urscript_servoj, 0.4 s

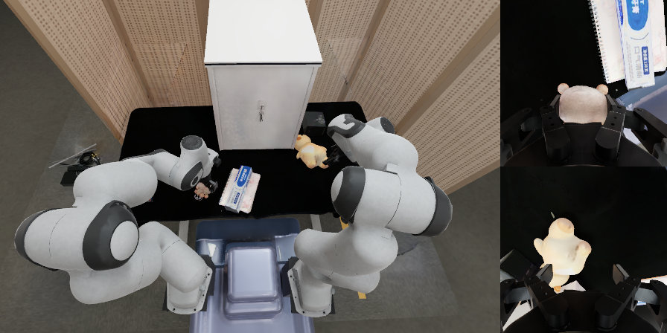R joints -28 -4 10 -143 35 141 33, 479 -345 180, 22 30 -93, -84 54 -3, 85. L joints -37 -25 34 -167 24 143 -40, 329 207 135, 0 1 -100, -49 -87 -1, 58. Camera -146 19 1122, 51 -1 -86, 2 -100 2
servoj([-0.4844, -0.0702, 0.1828, -2.4929, 0.6143, 2.4652, 0.5696]) # right
rq_move(0) # right
servoj([-0.6376, -0.4430, 0.5925, -2.9061, 0.4158, 2.4929, -0.7053]) # left
rq_move(82) # left

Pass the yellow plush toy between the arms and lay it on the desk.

servoj([-0.5142, 0.0202, 0.1494, -2.4307, 0.6969, 2.5195, 0.6287]) # right
rq_move(1) # right
servoj([-0.7485, -0.3112, 0.4902, -2.8431, 0.2804, 2.5578, -0.9727]) # left
rq_move(201) # left
